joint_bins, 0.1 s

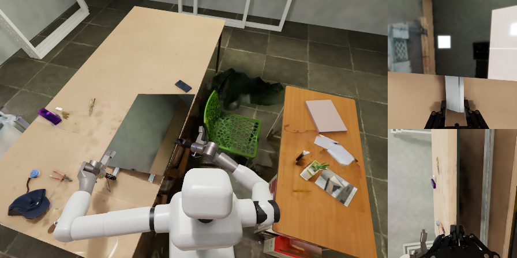R joints 35 18 -53 -87 122 13 -25, 498 134 145, 47 82 -33, -11 -31 -94, 5. L joints 41 85 -18 -89 -49 51 -35, 329 544 23, 16 -7 -98, -32 -95 1, 30. Camera -151 45 1288, 54 -3 -84, -6 -100 -1

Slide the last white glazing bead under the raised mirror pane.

128 128 128 128 128 128 128 0 129 136 134 129 115 123 135 0
